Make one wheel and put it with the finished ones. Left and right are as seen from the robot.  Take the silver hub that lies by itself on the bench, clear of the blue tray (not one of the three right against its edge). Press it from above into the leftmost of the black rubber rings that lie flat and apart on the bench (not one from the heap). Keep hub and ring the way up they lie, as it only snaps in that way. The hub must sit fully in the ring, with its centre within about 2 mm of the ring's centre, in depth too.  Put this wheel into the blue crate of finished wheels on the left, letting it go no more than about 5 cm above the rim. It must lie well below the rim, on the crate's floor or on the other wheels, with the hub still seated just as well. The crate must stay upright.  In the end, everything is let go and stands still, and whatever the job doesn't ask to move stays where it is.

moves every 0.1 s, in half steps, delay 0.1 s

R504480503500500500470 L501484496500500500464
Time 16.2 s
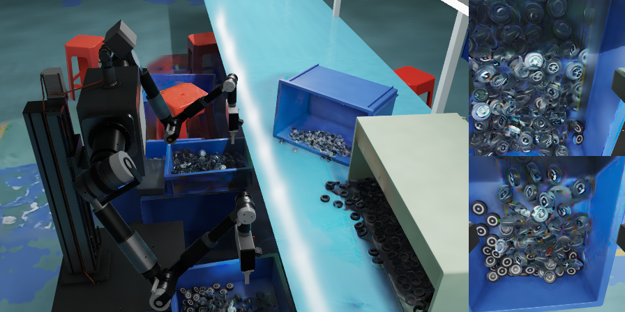C534 R509800520502600497512497401082e449788501 L497802729499600497510497401082e430783728

R505462505500500500470 L507466491498500498464
R520430517500500498490 L516438484498500498487
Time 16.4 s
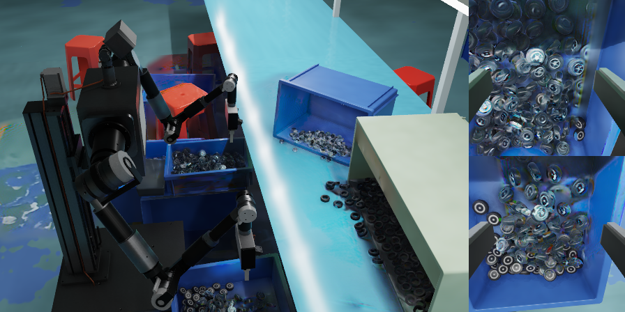C534 R509798520502600498512497401059e451787502 L497801729498600498510498401055e431783728

R529406526 L520418474
R555404554501500490500 L543410453501498494500
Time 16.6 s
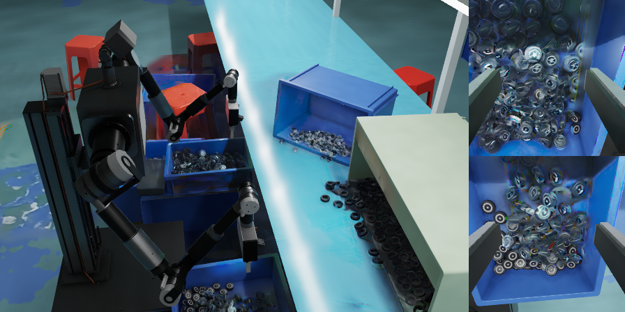C534 R511789522502600498512498401054e458783504 L497794727497600497510498401049e436780727

R575414575502500482500 L559412435501496494500
R588446593503498478500 L576432420502486488500
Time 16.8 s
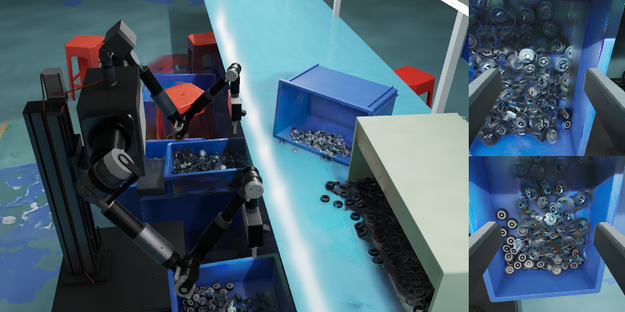C534 R520777531508600499512498401054e469777511 L503783720499600498512498401048e445774722

R595474602503498478500 L589452411506476483500
R593490606503498478500 L591466408509470479500
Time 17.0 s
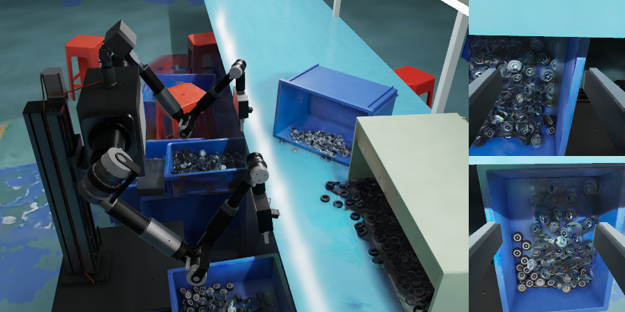C534 R528775538515599500512498401054e473774516 L510779714503600500519500402048e450771717

R592492608505498476500 L595474410509466477500
R590496607505498476500 L602478419509464477500
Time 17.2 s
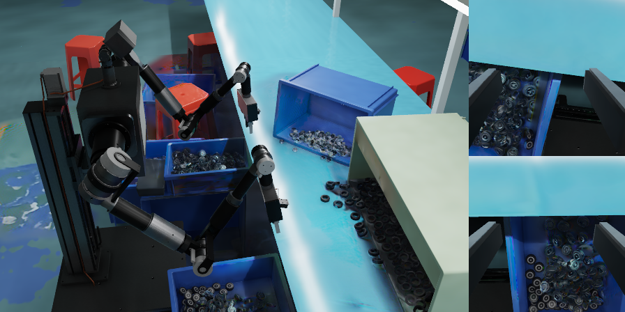C534 R538774550523597501512498401054e475772523 L520777705510599505531502405048e454768710

R593494606506498475500 L609478430509462475500e539456469
R593496606503498476500 L616480449509466477500e546446490
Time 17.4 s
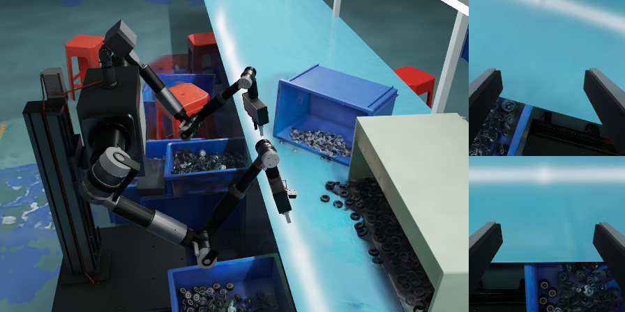C534 R548773561533594503513499401054e476770530 L531775697517598511545502411048e458764705

R591496605503498478500 L621482468509472481500
R591496605505498480500 L622484482506480489500
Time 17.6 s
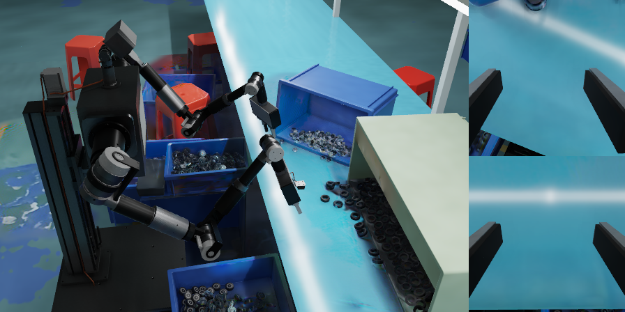C534 R559772572541591505513499401054e477768535 L543774693523596518555502417048e462759704

R591496605504500482500 L618486490503490494500
R589498603502500486500 L597492497501496496500e548420519
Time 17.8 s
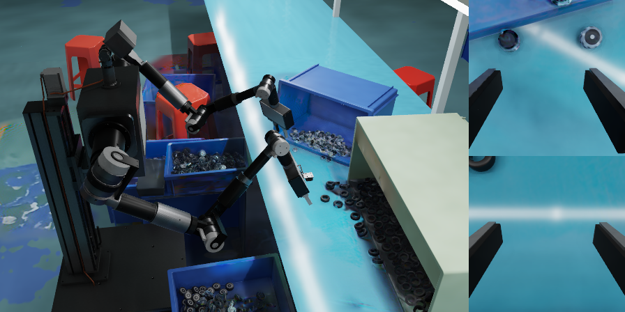C534 R572771586549587507513500401054e479763542 L559773692525594522561503421048e469749702

R587500599501498492500 L575496496e537430525
R570508580 L542512504
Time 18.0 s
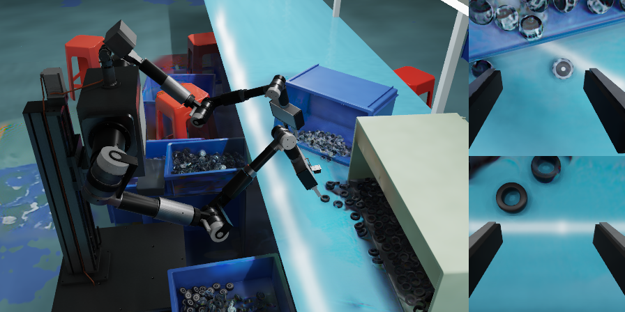C534 R579772594552585507514500401054e481759547 L565774691525594521561502421048e472743703

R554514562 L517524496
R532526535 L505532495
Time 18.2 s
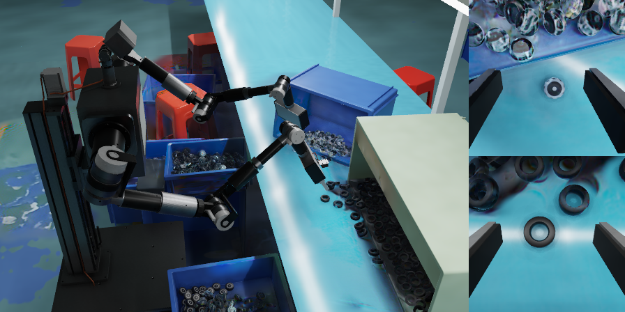C534 R587773604552585508514500401054e484752552 L569776692526594522561502421048e473741705

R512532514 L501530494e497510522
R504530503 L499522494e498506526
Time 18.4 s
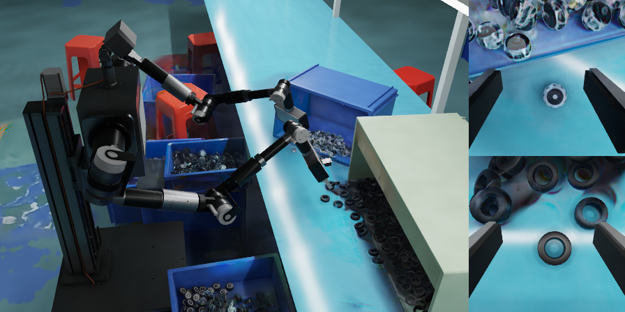C534 R589774606553585508515500401054e485751553 L569779692525594522561502421048e473741705

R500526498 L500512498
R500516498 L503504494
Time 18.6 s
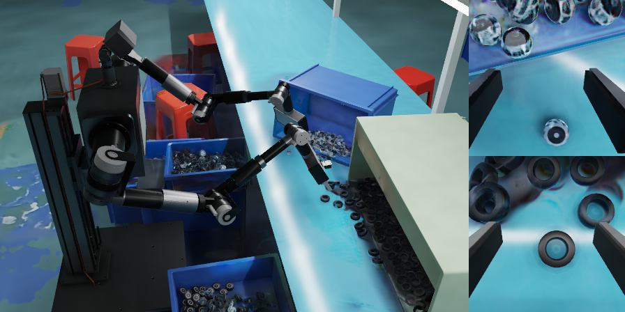C534 R589777606552585508515500401054e484751553 L568781692525594522561502421048e473742708

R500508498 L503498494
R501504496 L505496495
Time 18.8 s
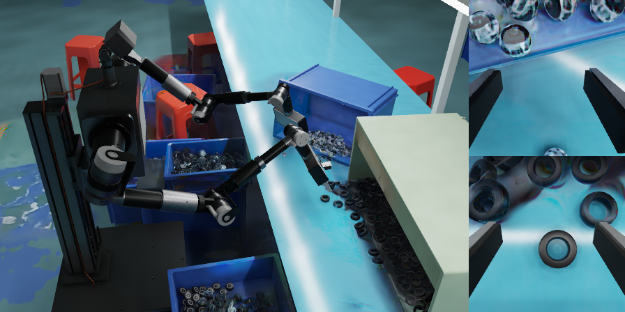C534 R589778606552585508515500401054e484752553 L568782692525594522561502421048e473742708

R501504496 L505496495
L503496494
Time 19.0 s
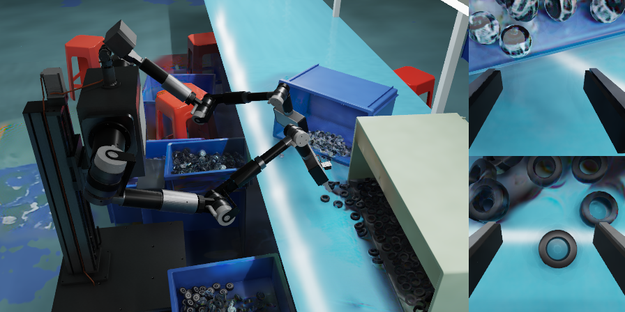C534 R589778606552585508515500401054e484752553 L568782692525594522561502421048e473742708

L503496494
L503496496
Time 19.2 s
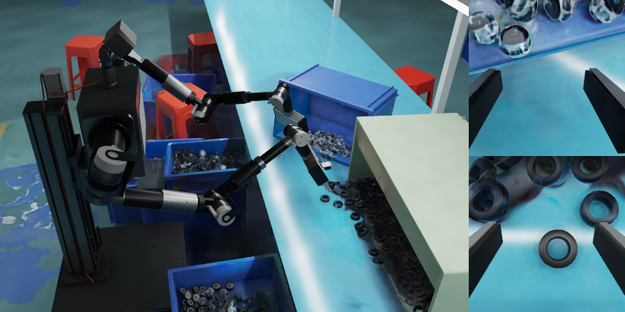C534 R589778606552585508514500401054e484752553 L568782692526594522561502421048e472743708

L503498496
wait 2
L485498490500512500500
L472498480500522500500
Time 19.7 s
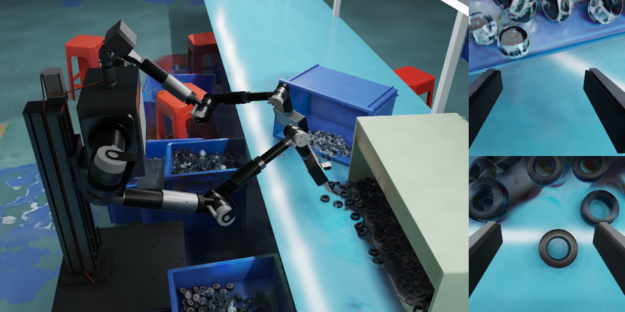C534 R589778606552585508514500401054e484752553 L568781690527594521559501419048e472744709

L463500473500538500500
L458500468500550500500e477538547
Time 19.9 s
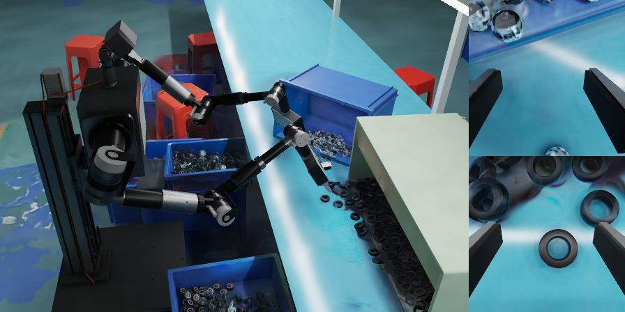C534 R589778606552585508514500401054e484752553 L565781688529594518551501414048e470747710

L456502470500550500500e479532552
L457502474500548500500
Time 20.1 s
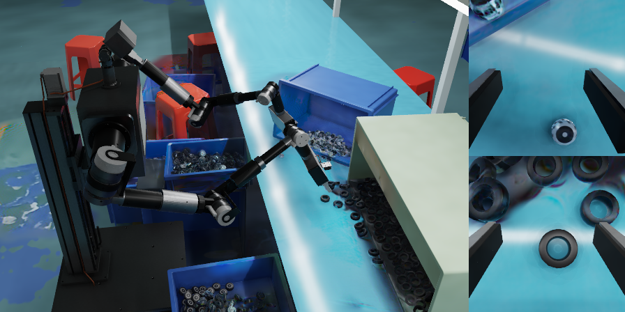C534 R589778606552585508514500401054e484752553 L560781684532594512534501406048e468750715

L465508477500530500500
L474516482500514500500
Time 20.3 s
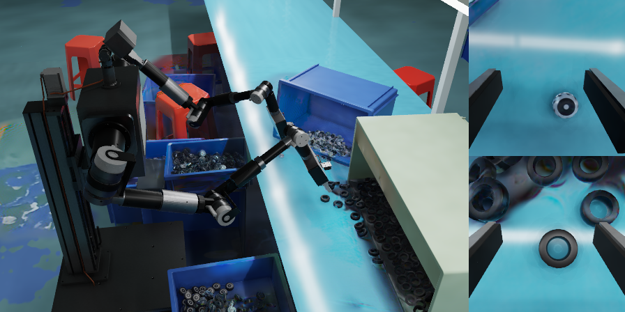C534 R589778606552585508514500401054e484752553 L555781681533594506517501401048e466754719

L484518488500508500500
L491516495
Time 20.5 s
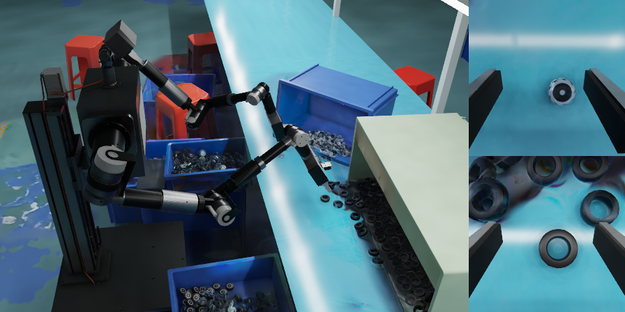C534 R589778606552585508514500401054e484752553 L554783680533594505515501401048e464755719

L496510497
L498504500
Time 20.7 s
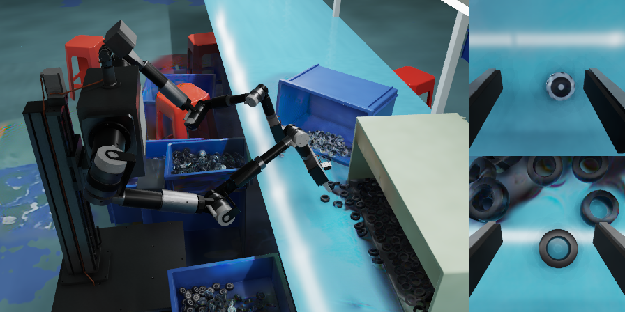C534 R589778606552585508514500401054e484752553 L553784680533594505514501401048e464756719

hold
hold
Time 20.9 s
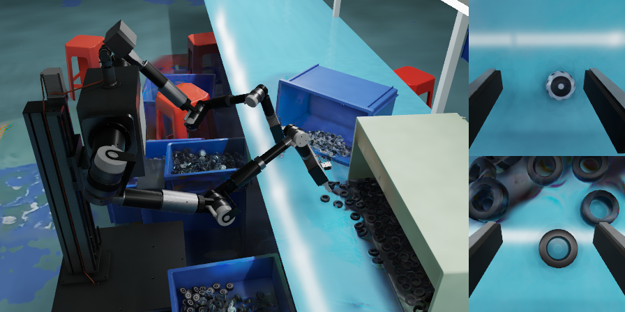C534 R589778606552585508514500401054e484752553 L553784680533594505514501401048e464757719

R499510492500502500494 L499506490500500500490
R496520485500500500494 L499510480500500500490
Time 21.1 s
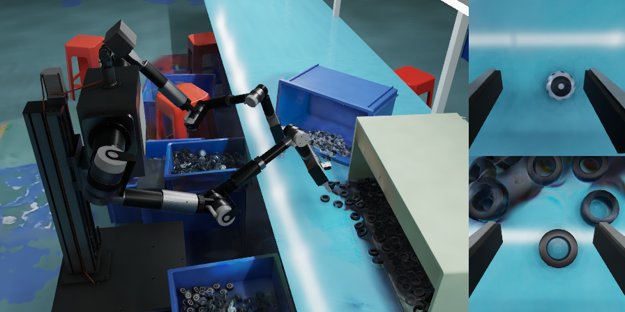C534 R589779606552585508514500401050e484753553 L553785680533594505514501401042e463757719

R496532487 L498516484
R497538490 L497520490
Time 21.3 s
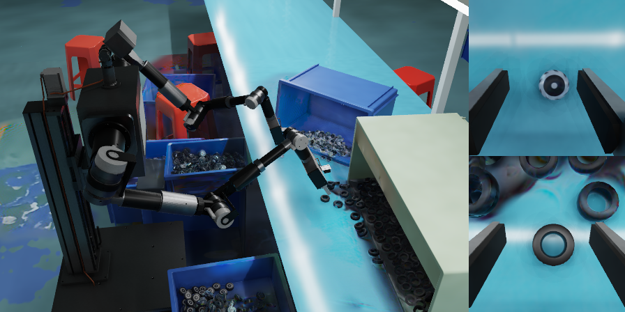C534 R588781604552585507514500401049e483754552 L553786678533594505513501401040e463757718

R499540496 L499522496
R498540498 L500520498
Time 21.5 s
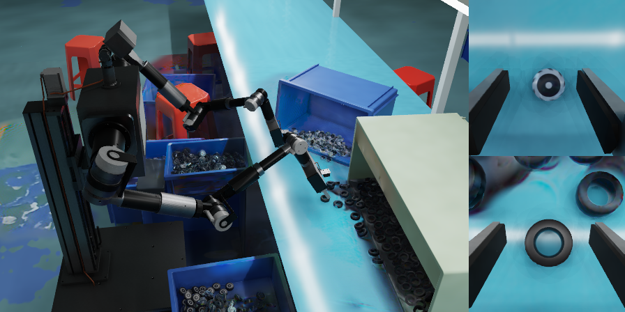C534 R588785604552585508514500401049e482756551 L553788677533594505513501401039e463758718

R498528500 L500516500
R498520500 L500510500
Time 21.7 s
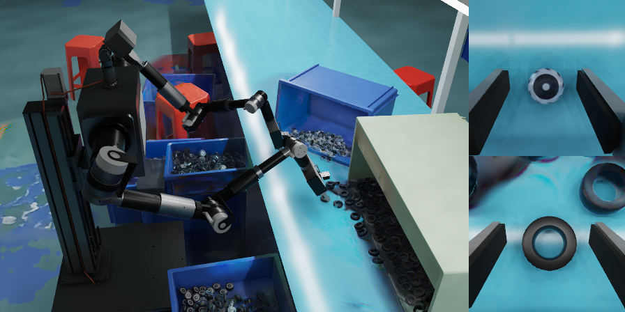C534 R588789604553585508514500401049e481757551 L553790677533594505513501401039e462759718

R500510500 L500504500
Le503496508
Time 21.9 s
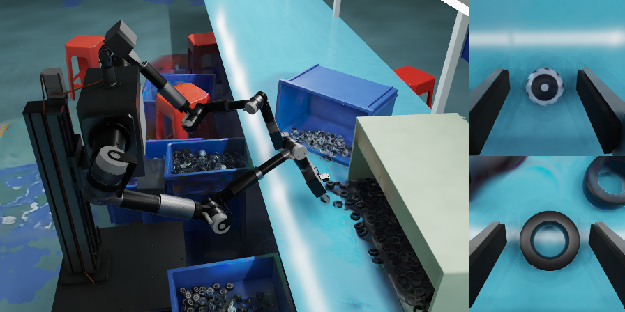C534 R588790604553585508514500401049e480758551 L553790677533594505513501401039e462759718

Le503496508
hold
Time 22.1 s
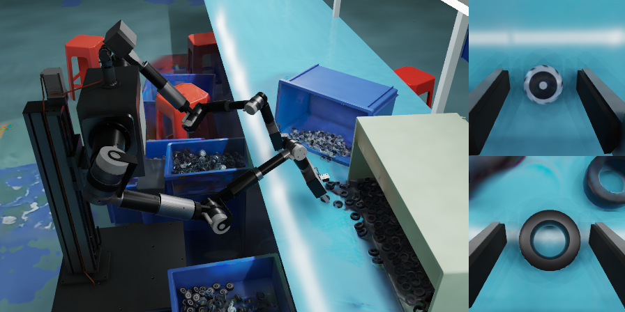C534 R588790604553585508514500401049e480758551 L552791676533594505513501401039e462759718

hold
hold
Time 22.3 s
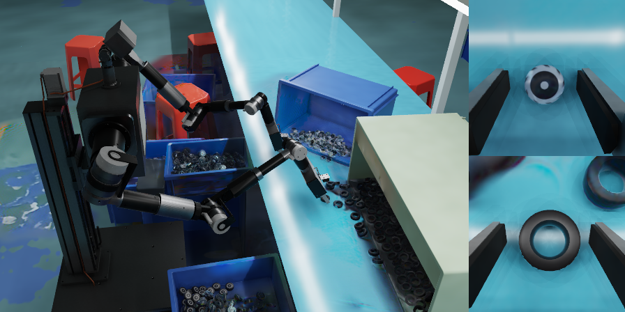C534 R588790604553585508514500401049e480758551 L552791676533594505513501401039e462759719

hold
R500500500500500500468 L500502500500500500471
R500500500500500500468 L500500500500500500471
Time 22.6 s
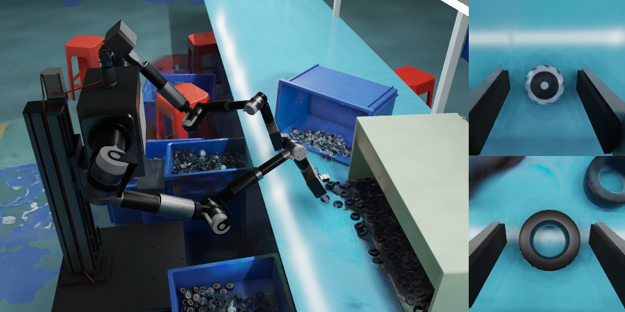C534 R588790604552585508514500401042e480758551 L552791676533594505513501401030e462759719

R500500500500500500482 L500500500500500500490
R500500500500500500482 L500500500500500500490
